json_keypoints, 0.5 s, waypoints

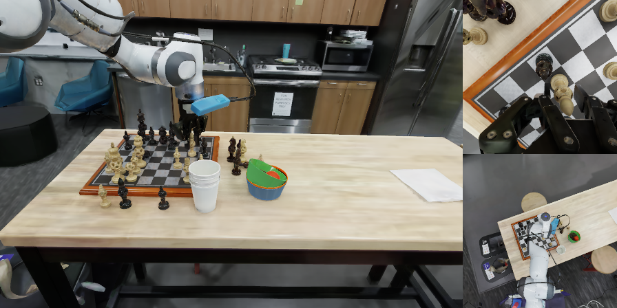R 666 -177 63, 0 0 -100, -89 46 0, 40. Camera -68 -456 467, 85 16 -49, 21 -98 3
{"arm": {"points": [665.8, -176.7, 182.8, 692.3, -190.7, 62.8, 639.5, -163.1, 62.8]}}

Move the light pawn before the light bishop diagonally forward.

{"arm": {"points": [658.7, -175.5, 249.4, 685.3, -189.4, 129.5, 632.5, -161.7, 129.4]}}
